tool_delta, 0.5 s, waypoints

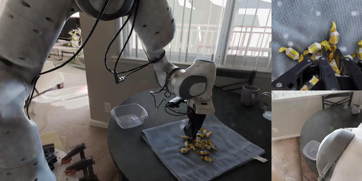R 250 499 622, -1 100 1, 72 0 70, 21. Camera 531, 1 41 91, 100 -2 0

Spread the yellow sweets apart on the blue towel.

R498505503501499501501
